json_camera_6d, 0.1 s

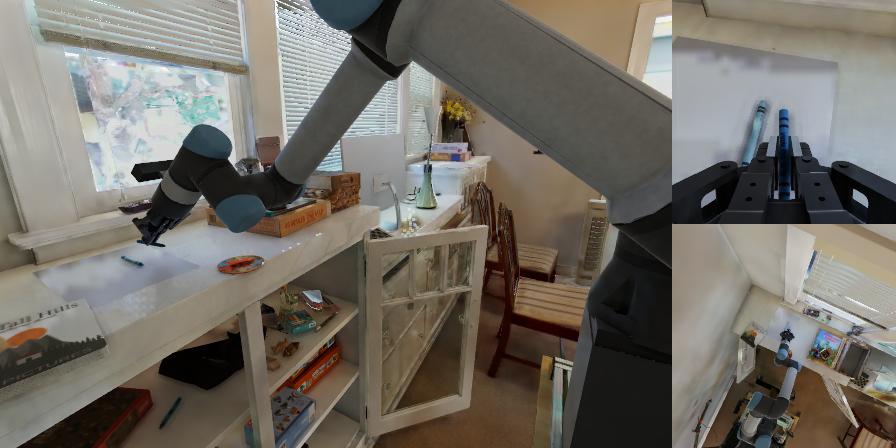R -407 27 717, -64 61 48, 40 -27 88, 7. Camera 270, -4 -96 -28
{"arm": {"position": [-0.407, 0.027, 0.717], "rotation": [-0.659, -0.749, 0.070, 0.398, -0.269, 0.877], "gripper": 0.007}}

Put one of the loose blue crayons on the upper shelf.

{"arm": {"position": [-0.407, 0.022, 0.716], "rotation": [-0.652, -0.755, 0.068, 0.399, -0.266, 0.877], "gripper": 0.000}}
